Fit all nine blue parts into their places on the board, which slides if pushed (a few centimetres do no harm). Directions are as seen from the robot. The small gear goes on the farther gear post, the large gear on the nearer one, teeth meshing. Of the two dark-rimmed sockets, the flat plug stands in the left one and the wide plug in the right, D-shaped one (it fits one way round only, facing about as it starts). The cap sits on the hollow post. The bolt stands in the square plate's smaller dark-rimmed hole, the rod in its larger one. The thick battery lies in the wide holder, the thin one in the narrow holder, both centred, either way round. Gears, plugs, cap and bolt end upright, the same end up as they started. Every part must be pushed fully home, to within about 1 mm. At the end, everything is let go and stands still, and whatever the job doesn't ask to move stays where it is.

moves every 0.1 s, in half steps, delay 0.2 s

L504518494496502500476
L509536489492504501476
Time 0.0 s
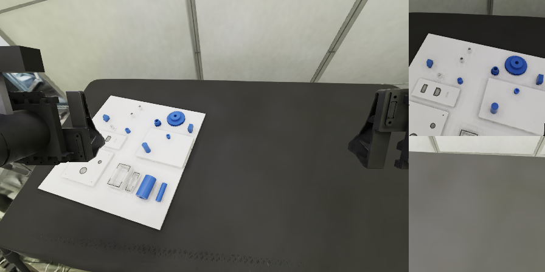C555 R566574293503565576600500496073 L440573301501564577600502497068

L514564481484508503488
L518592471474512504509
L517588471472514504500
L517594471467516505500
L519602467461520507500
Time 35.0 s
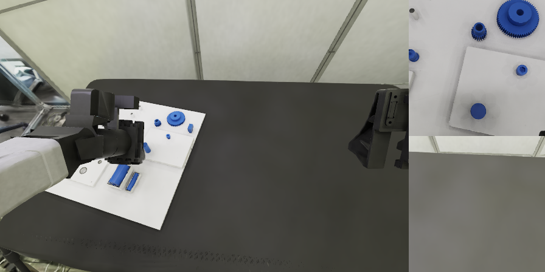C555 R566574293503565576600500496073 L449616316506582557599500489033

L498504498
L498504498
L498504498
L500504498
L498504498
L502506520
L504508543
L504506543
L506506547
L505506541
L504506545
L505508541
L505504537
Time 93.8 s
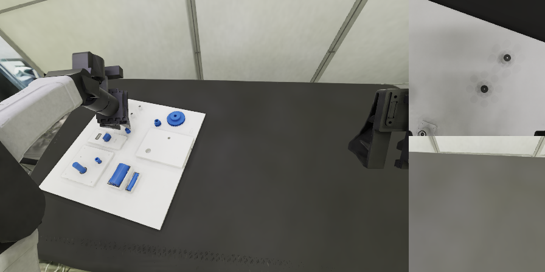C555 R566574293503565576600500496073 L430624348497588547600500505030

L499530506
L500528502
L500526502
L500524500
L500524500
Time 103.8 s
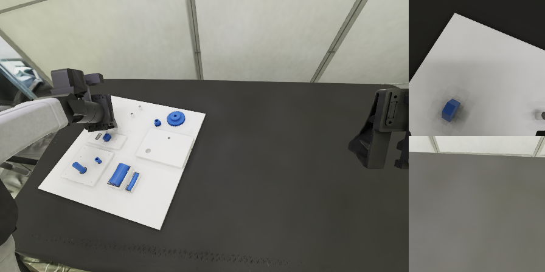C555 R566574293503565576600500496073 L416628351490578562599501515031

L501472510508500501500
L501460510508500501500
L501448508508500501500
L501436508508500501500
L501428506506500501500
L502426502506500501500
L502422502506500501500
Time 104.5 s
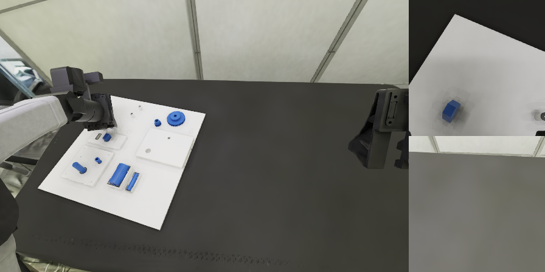C555 R566574293503565576600500496073 L416626352490578562599501515031

L490436499506514501500
L476446498508528501500
L468456499508540501500
L466460499508546503500
L474462502508550503500
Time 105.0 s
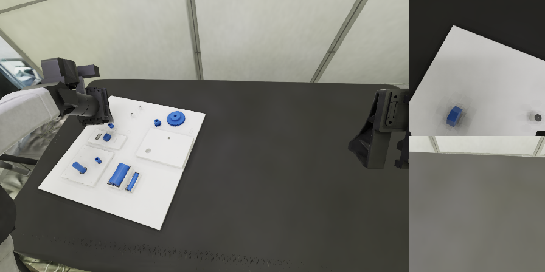C555 R566574293503565576600500496073 L413622352496578562600500507031

L484472505508550503500
L496488502504542500500
L498504496500536500500
L501514492496530498500
L497512494496528498500
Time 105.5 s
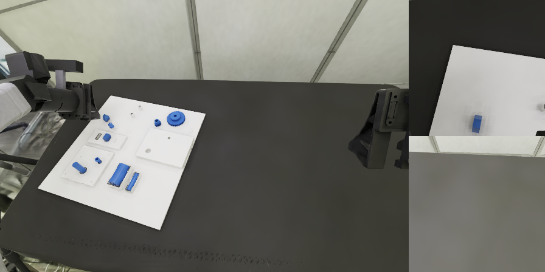C555 R566574293503565576600500496073 L407616353511575565598502482031

L490506495500526498500
L490500495500522500500
L497498494500516500500
L502498498500512500500
L506500499500508498500
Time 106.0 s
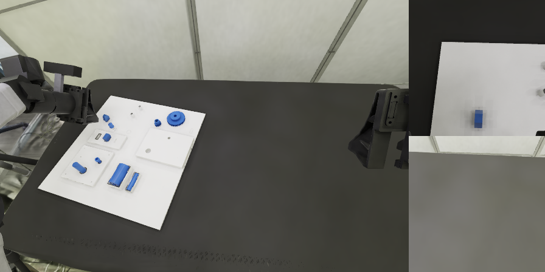C555 R566574293503565576600500496073 L405618352518576563596501471031

L506500499500506498500
L504500498
hold
hold
hold
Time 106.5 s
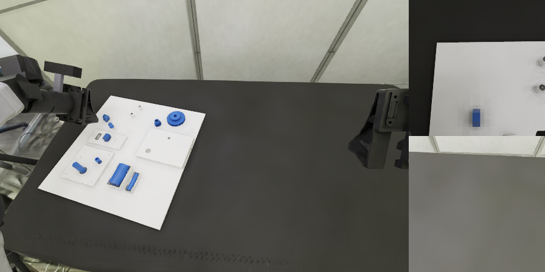C555 R566574293503565576600500496073 L405618352520576562595501468031

hold
hold
L506502523
L512506543
L513506541
L518522530
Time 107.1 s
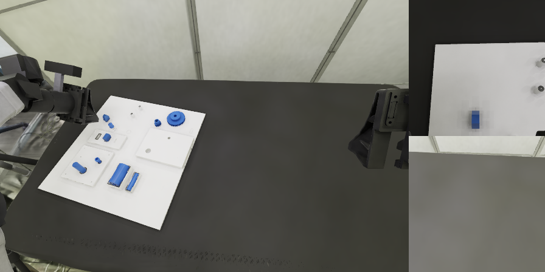C555 R566574293503565576600500496073 L405617355521575563594501467031

L523528518494498497500
L518530520
L514528519
L511522513496494500500
L509516509
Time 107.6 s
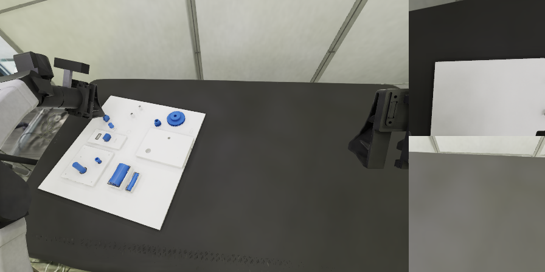C555 R566574293503565576600500496073 L407622361522575563594501466031

L507514507
L505516506
L505520508
L503520508
L503516508
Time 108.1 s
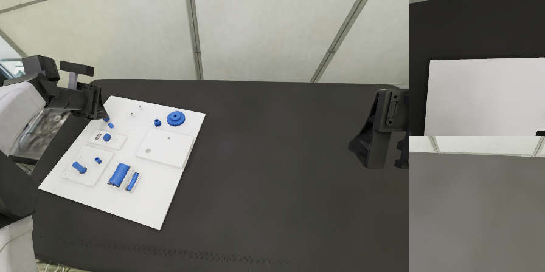C555 R566574293503565576600500496073 L408625362522576561594499467031

L505514508
L505510506
L506512504
L506512504
L506512504
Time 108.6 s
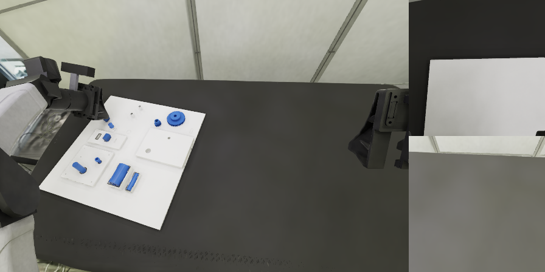C555 R566574293503565576600500496073 L408625362522575562594500467031

L506512503
L504512498
L500510498
L496506498
hold
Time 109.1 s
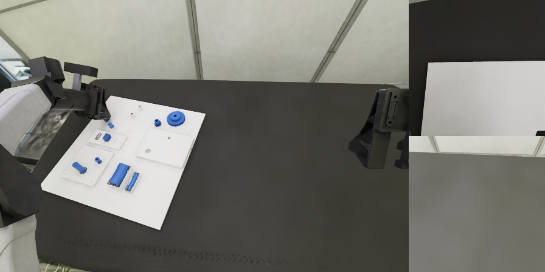C555 R566574293503565576600500496073 L409627363520576562595500468031

L496496500
L498496500
L500496500
L500496500
L500496500
L500496500
L500496500
L502496500
L502496500
L500496500
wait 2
L502496500
L502496500
L500496500502502500469
L500496500502502500469
L502496500502502500484
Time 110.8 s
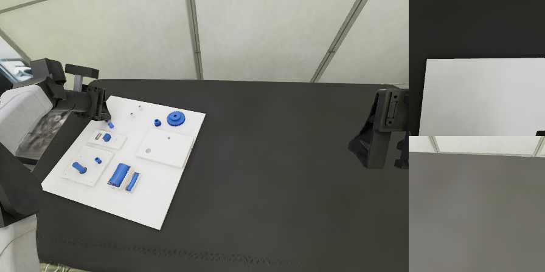C555 R566574293503565576600500496073 L409627363520576562595500469017

L502494500502502500493
L502494500500500500493
L502496498500500500493
L500494498
L500496498
